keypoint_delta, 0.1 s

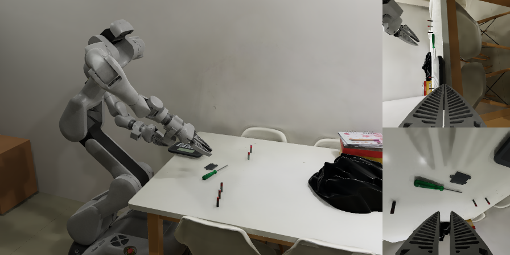R 79 722 1658, 76 65 8, 10 -24 97, 23. L -121 821 1988, 82 24 -53, -20 97 13, 0. Camera 838, 0 34 94, 100 0 0

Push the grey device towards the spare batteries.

R500500500500501495501499504 L492495478499506499500506499
